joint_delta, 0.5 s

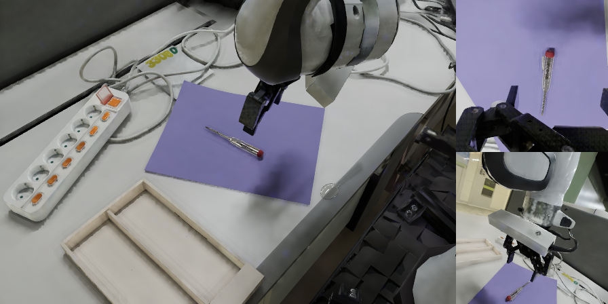R joints -27 4 22 -161 20 173 -36, 407 -49 112, 16 4 -99, -20 98 0, 88. Camera 114 350 608, 44 -46 -77, -73 -69 0

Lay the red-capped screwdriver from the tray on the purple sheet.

R500501500502500500500501
